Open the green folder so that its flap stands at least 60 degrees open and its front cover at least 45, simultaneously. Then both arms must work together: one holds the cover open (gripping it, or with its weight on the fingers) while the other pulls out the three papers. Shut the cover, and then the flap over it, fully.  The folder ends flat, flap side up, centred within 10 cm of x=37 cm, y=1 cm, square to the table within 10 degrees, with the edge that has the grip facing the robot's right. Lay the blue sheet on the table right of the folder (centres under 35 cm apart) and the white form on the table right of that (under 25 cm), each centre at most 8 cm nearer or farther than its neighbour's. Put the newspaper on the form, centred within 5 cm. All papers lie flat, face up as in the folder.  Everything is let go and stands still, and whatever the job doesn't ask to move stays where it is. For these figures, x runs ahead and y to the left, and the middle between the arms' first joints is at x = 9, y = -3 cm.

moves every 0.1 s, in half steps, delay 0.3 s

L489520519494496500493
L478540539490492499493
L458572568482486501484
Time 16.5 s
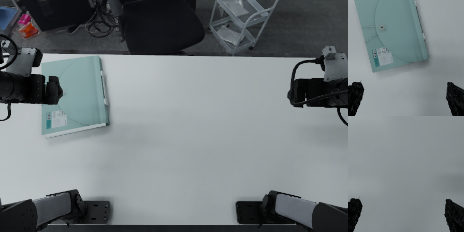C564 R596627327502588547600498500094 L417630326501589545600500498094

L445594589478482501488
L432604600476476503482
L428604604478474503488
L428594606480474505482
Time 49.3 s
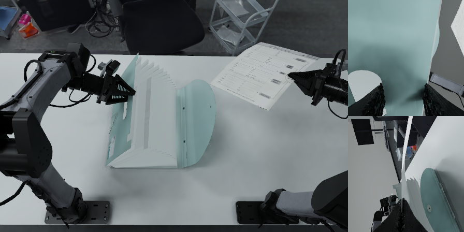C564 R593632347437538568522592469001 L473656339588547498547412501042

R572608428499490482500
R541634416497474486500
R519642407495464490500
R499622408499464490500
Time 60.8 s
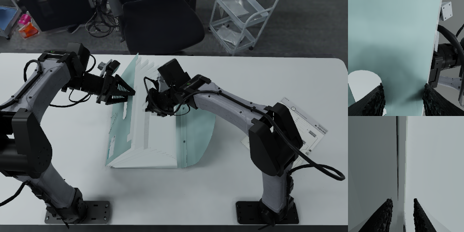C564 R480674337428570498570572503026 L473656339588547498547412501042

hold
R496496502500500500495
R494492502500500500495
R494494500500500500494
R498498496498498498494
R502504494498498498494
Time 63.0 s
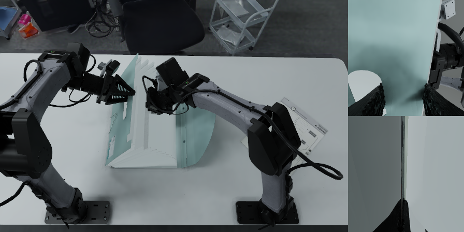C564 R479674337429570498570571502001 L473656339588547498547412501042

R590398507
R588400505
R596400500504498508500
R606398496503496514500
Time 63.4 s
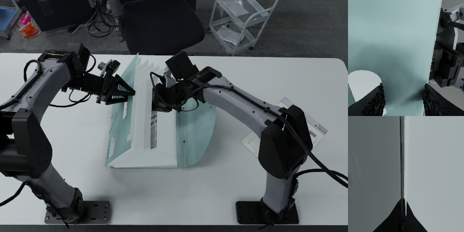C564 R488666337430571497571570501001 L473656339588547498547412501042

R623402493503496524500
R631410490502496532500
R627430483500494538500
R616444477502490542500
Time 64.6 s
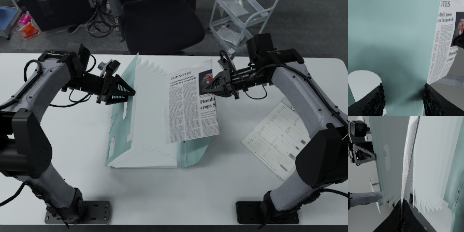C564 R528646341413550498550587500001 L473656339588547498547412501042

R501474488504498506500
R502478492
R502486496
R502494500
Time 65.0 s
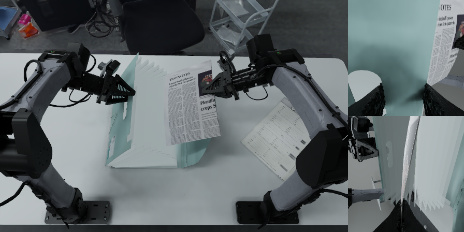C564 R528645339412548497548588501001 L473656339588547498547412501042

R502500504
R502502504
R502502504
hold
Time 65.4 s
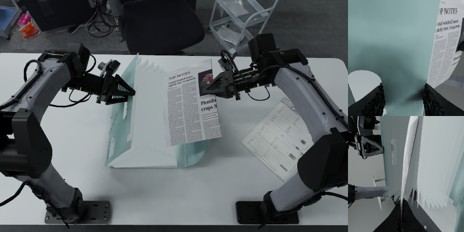C564 R528642338411546497546589502001 L473656339588547498547412501042

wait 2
R526494507500512500500
R551486513502522502500
R597472522502542504500
R625460527504554506500
R640454534506564508500
R642454538506564508500
R644462538505566510500
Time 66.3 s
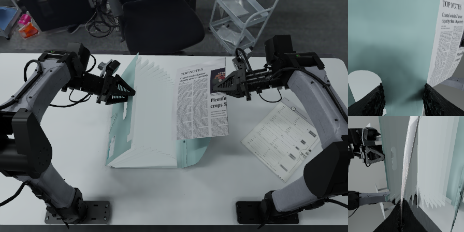C564 R539640340412546510545589495001 L473656339588547498547412501042

R646468538503568512500
R651486527502564508500
R653494521502558504500
R652522507502550500500
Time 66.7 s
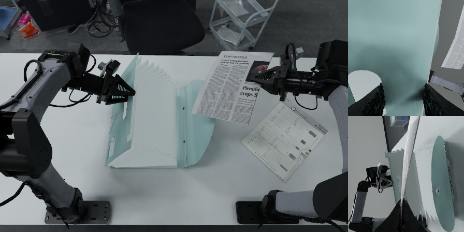C564 R564632344420542543538591481001 L473656339588547498547412501042

R647548492498544496500
R628578473496532494500
R612596462499520490500
R587624449499502490500
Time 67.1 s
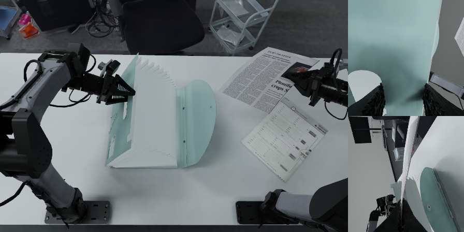C564 R590632345438540567526591469001 L473656339588547498547412501042

R568646440494486494500
R546656433494476496500
R528654424496472496500
R510630428498472498500
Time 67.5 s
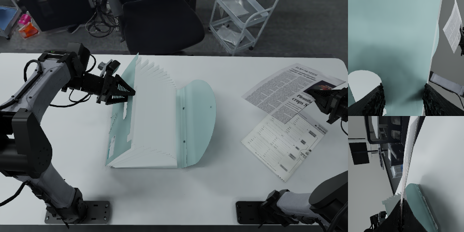C564 R610644338451544575525590464001 L473656339588547498547412501042

R502608436498474496500
R495582452498478496500
R490568459496482500500
R488558463494486504500
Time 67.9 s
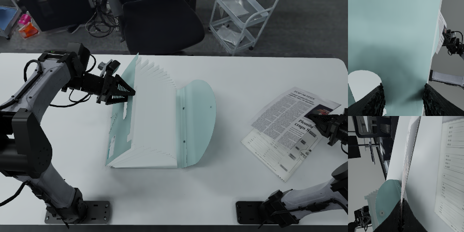C564 R620667328445546570530589465001 L473656339588547498547412501042

R488558465492490508500
R486558465489492509500
R486558465487494509500
R486564467487494509509
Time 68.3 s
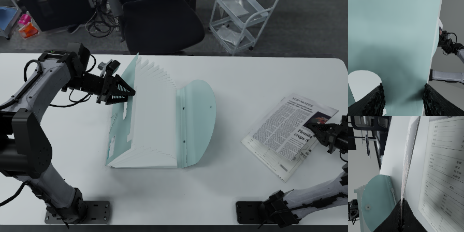C564 R622674324444546569536589470001 L473656339588547498547412501042

R490572469487494509509
R494586470489494509510
R498598470490494505500
R504594464492494504500
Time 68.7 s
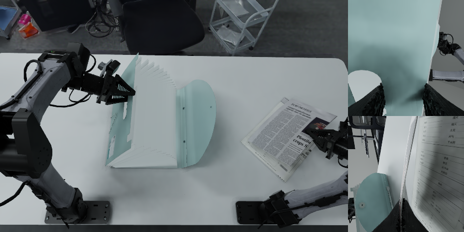C564 R623679321443546568535589469005 L473656339588547498547412501042

R510586461492494502500
R523560445494494502500
R536536434494492502500
R534510438494490502500
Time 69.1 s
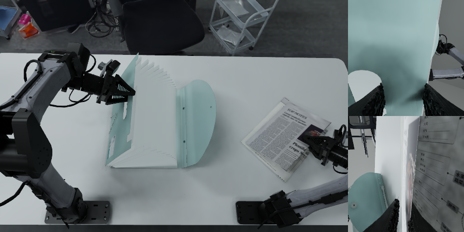C564 R625689318442545568532589468011 L473656339588547498547412501042

R513492447494488508500
R482492463491486514500
R467498476489488519500
R465506484489490519500
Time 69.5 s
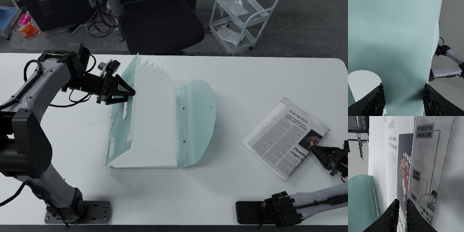C564 R636693309448548571538587468011 L473656339588547498547412501042

R469508486489492519500
R471508486491492518500
R471508486491492518500
R475506489491494516500
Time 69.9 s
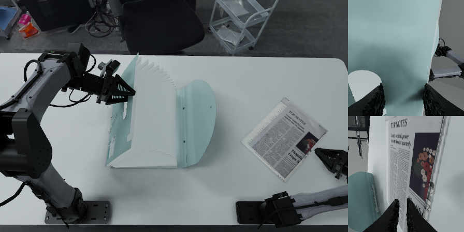C564 R636692308447548569538587469011 L473656339588547498547412501042

R482504493493496512500
R488500497496496508500
R492500500
hold
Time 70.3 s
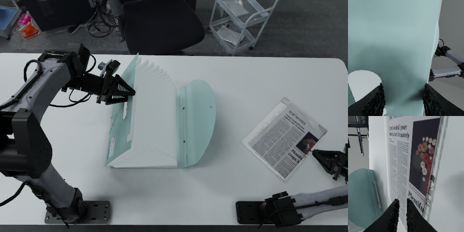C564 R633693307442547566534588467011 L473656339588547498547412501042

hold
hold
hold
hold
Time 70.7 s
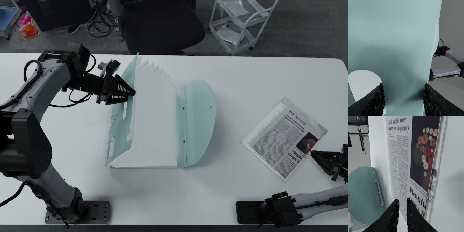C564 R632693306440547565532588466011 L473656339588547498547412501042

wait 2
R489478515
R476456531498502498500
R455418555496504496506
R440382573496508492506
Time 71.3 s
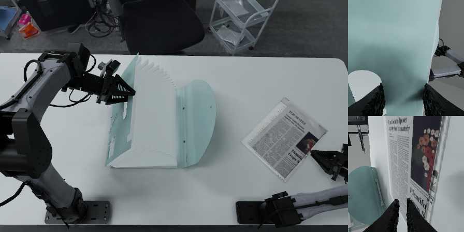C564 R632693306440547565532588466011 L473656339588547498547412501042

R435366584497512490507
R437368589496516494505
R429380584496518498507
R425386582496520500505
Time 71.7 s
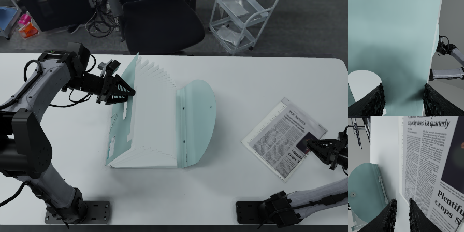C564 R622678316439553559539585464019 L473656339588547498547412501042

R414392573498510498500
R404396569502498496500
R394406558504488494500
R387414550505484490500
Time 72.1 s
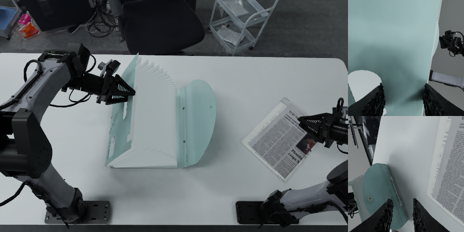C564 R605661327440558555541581459025 L473656339588547498547412501042

R380420539507482488500
R376422537509480486500
R376424539511480487500
R375424543511480487500
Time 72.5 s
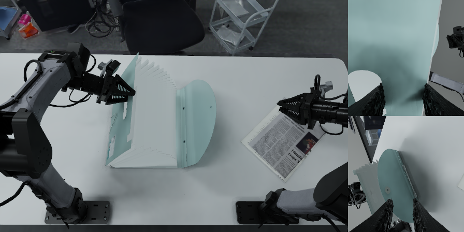C564 R586651332433560544546580461025 L473656339588547498547412501042

R373432541513482487500
R369444541513482489500
R366470536509482486500
R362480538511484487500
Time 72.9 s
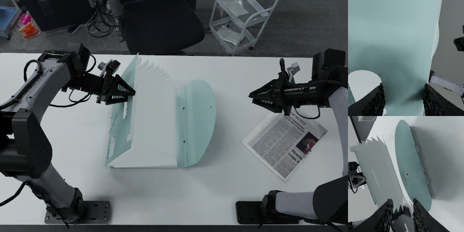C564 R558640333429565526559576472025 L473656339588547498547412501042

R360490536515484487500
R356492534517484487500
R352496534519484489500
R348496533521484491500
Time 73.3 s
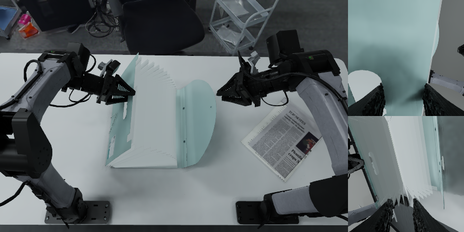C564 R536639332430571510568570479025 L473656339588547498547412501042

R348498531520484493500
R344498531518484493500
R364512530516490497500
R386532523512496499500
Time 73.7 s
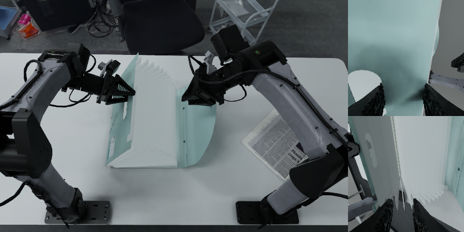C564 R508642329438578497578562494025 L473656339588547498547412501042

R427538524510504501500
R444526535512508505500
R457500544517510511500
R467486546519510515500
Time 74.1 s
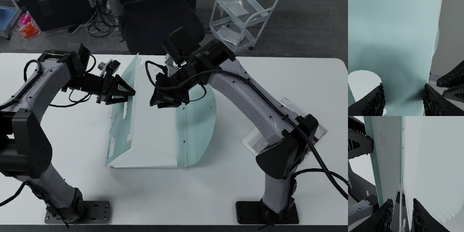C564 R491648328443582490582558503025 L473656339588547498547412501042

R472480542519508515500
R474480541517508515500
R474482539517506515500
R474482537517506515500
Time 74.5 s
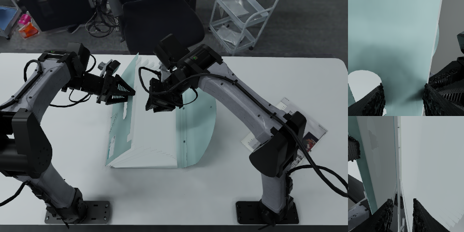C564 R488652328445583490583555502025 L473656339588547498547412501042

R476482535515506513500
R480486529513504511500
R485486521512502509500
R489488517510502509500
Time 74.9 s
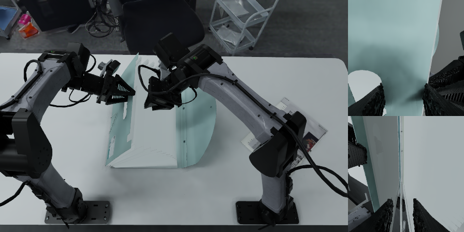C564 R487652330443582493582557502025 L473656339588547498547412501042

R491492512506500506500
R496492506
R500490502
R500490500
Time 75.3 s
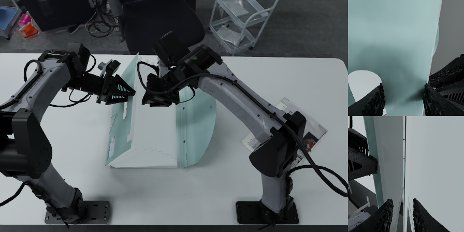C564 R485651332441580497580559503025 L473656339588547498547412501042

R502492500
R502492498
R502492498
R500492498
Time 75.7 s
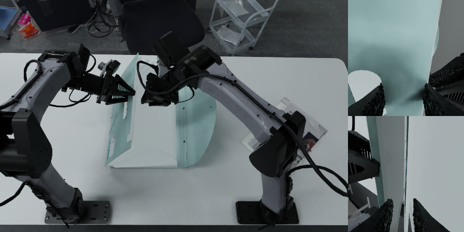C564 R485651333440580498580560503025 L473656339588547498547412501042

R500492498
R500492498
R500492498
R500492498
R500492498
R496510498500500506500
R494530498499500512500
R480550495499500518500
R466556498501500522500
R454546505503500522500
R449534509505500522500
R448526505505498518500
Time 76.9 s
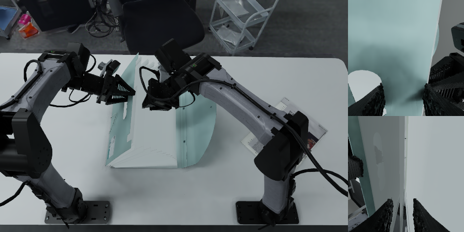C564 R485657331438579496579562502025 L473656339588547498547412501042

R450536499501498512500
R452548495500498506500
R456566495
R460580494494500498500
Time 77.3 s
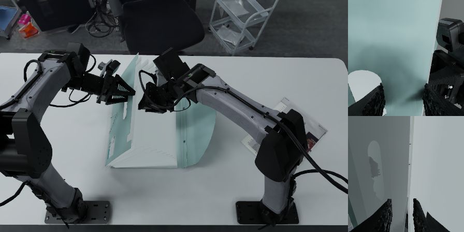C564 R480661333432573499573568503025 L473656339588547498547412501042

R466586496492500496500
R478576497492500494500
R486562499494500496500
R490552499496502496500
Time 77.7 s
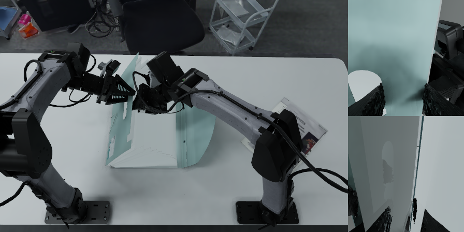C564 R474662333429570500570571505025 L473656339588547498547412501042

R490550499496500496500
R490550499496500496500
R490550499496500496500
R492546500
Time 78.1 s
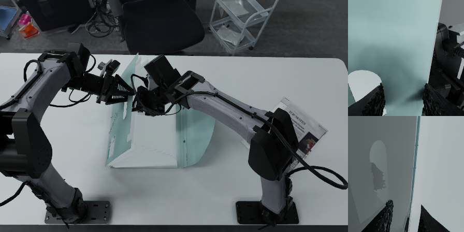C564 R473665332429571499570571504025 L473656339588547498547412501042

R496532498
R500512498
hold
R502496502
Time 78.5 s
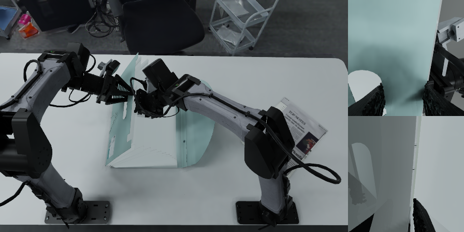C564 R471671332430572497572570503025 L473656339588547498547412501042

R502496502
R502496502
hold
R502496502
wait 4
R498494500501502490495
R492490500501500482495
R490490497499500478494
R497502490497498476494
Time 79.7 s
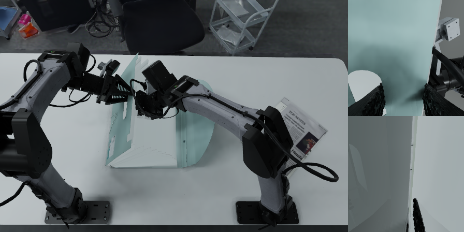C564 R472671333431572498572569503024 L473656339588547498547412501042

R499504488497498484494
R499502486499496490494
R497502486498494494495
R497504488498494496495
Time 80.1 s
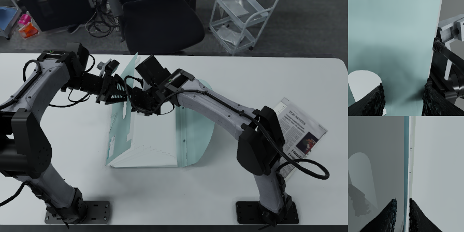C564 R470669334437578500578563502016 L473655339589546498547411501042

R499506490498494496495
R499508490498496496495
R500508492498496496500
R500508492
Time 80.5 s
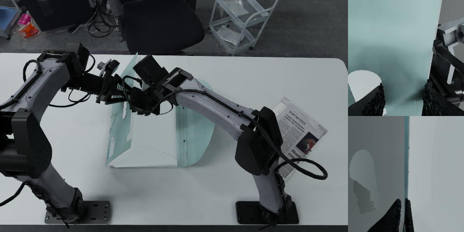C564 R470669333438579500579562503004 L473655339589547498547411501042

R500504494
hold
R508486496498498498500
R516472497498500496500
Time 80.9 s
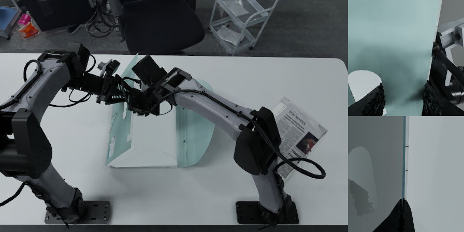C564 R470669333440580499580560503001 L473656339588547498547412500042

R530452500
R542440502
R554422505
R564398506 L496502502
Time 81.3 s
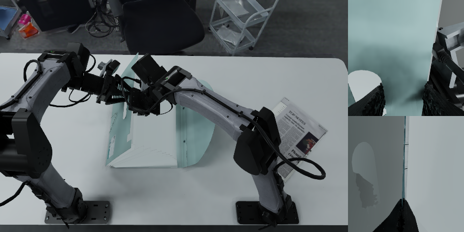C564 R471668332442581498581558503001 L474655339589546497546411500042

R576384508504502506500 L496502502
R584374505504502506500
R594370497501500514500
R601372492499500520500
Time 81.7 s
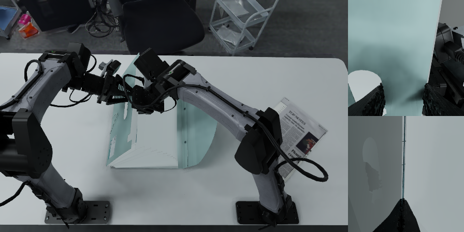C564 R476663332444582496582557504001 L474655339589546497546411500042

R615378489498500530500
R625384487498498536500
R623408481496496540500
R615424483497494544500
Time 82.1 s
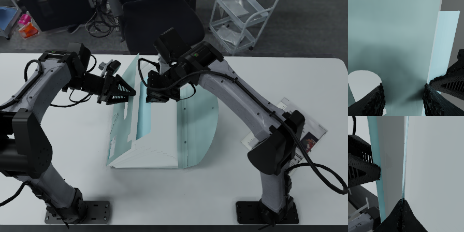C564 R490645335438579499579562503001 L474655339589546497546411500042

R585444477498494538500
R557452477500492534500
R525458479502492526500
R509464478503492518500
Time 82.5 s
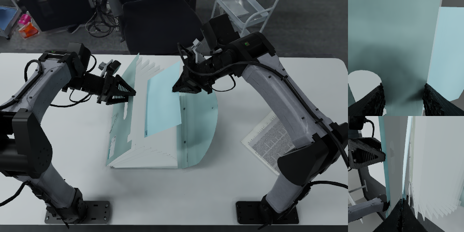C564 R508637336428570499570572500001 L474656339588547497547412500042

R505468480503494514500
R507472482503498512500
R509472484503498510500
R509474484501500510500
